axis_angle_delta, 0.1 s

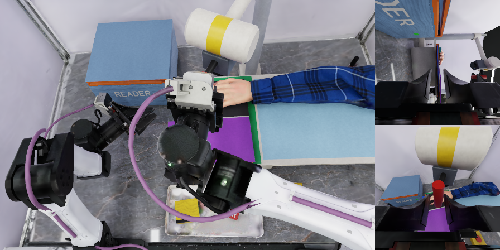R 299 34 372, 99 -14 1, -14 -99 0, 38. L 370 204 138, 71 -70 0, -1 0 100, 31. Camera -4 4 835, 43 11 -89, 6 -99 -10

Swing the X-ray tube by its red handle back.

right position: -0.1 -0.3 0.1; rotation: -0.09 0.04 -1.00 0.2; gripper: 1.8
left position: 0.0 0.0 0.0; rotation: -0.53 0.27 -0.81 0.1; gripper: 3.2
